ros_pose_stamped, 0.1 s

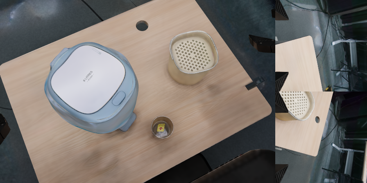R 374 -466 205, 76 27 -60, 35 -94 2, 108. L 476 329 180, 76 -25 -60, -29 -96 3, 108. Camera 157 30 835, 29 -15 -95, -45 -89 0
right_pose: {position: {x: 0.3736, y: -0.4663, z: 0.2055}, orientation: {x: -0.878, y: -0.162, z: -0.444, w: 0.069}}
right_gripper: {position: 0.1078}
left_pose: {position: {x: 0.4757, y: 0.3289, z: 0.1802}, orientation: {x: 0.886, y: -0.125, z: 0.440, w: 0.077}}
left_gripper: {position: 0.1078}

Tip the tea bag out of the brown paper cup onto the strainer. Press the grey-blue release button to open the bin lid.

right_pose: {position: {x: 0.3701, y: -0.4607, z: 0.2041}, orientation: {x: -0.875, y: -0.165, z: -0.449, w: 0.073}}
left_pose: {position: {x: 0.4735, y: 0.3245, z: 0.1846}, orientation: {x: 0.883, y: -0.146, z: 0.438, w: 0.080}}
